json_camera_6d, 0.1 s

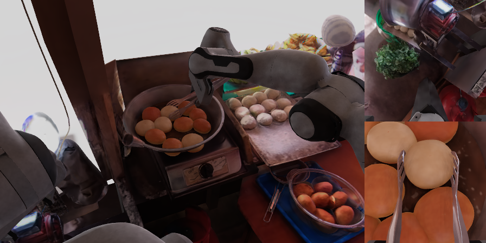R 51 -93 1231, -26 76 60, -21 -65 73, 57. L -307 195 640, 1 74 68, 50 -59 64, 78. Camera 983, 0 -74 -67
{"right": {"position": [0.051, -0.093, 1.231], "rotation": [-0.944, -0.063, -0.323, -0.206, -0.652, 0.730], "gripper": 0.057}, "left": {"position": [-0.307, 0.195, 0.640], "rotation": [-0.868, -0.333, 0.370, 0.497, -0.588, 0.638], "gripper": 0.078}}

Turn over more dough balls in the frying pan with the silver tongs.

{"right": {"position": [0.045, -0.088, 1.236], "rotation": [-0.947, -0.063, -0.315, -0.199, -0.655, 0.729], "gripper": 0.056}, "left": {"position": [-0.307, 0.195, 0.640], "rotation": [-0.868, -0.332, 0.369, 0.497, -0.588, 0.638], "gripper": 0.078}}
